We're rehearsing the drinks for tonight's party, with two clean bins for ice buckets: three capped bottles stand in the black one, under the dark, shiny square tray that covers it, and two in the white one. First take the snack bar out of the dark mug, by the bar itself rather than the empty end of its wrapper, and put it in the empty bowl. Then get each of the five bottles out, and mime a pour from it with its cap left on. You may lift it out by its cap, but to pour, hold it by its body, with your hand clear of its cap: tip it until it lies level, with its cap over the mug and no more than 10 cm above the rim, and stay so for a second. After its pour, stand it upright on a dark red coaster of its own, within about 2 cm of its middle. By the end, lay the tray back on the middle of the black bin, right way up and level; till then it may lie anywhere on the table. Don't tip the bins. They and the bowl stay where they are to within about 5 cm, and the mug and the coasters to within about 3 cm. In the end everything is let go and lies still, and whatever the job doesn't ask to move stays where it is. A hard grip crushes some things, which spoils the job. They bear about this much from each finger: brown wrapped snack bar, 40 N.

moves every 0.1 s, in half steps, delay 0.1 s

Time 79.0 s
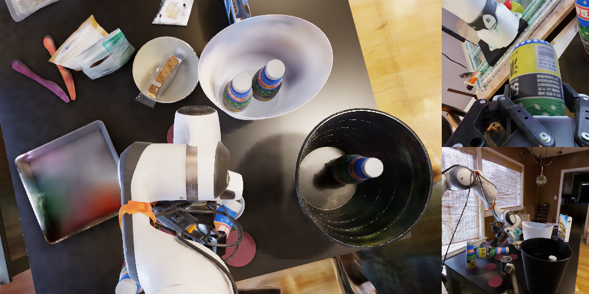C585 R497744212502557418437564543067e496629176

R488496620563502455490
R489494631568502452490
R491494632569504450490
R492502631569506450490
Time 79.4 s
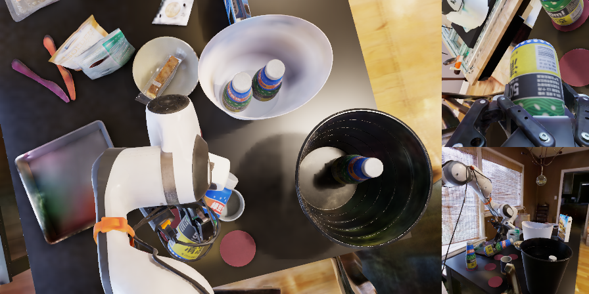C585 R494743230515578440451559564067e493625171

R493510629569506450490
R494522628569506450490
R493532629568504452490
R490540629570504453490
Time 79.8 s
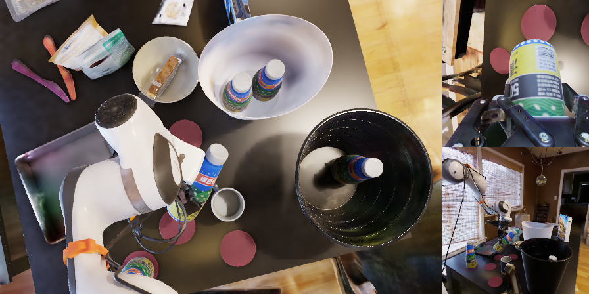C585 R493743249534588468468543584067e488624169

R488546633570504453490
R487554634568504454490
R485558633564504456490
R484568622555502462490
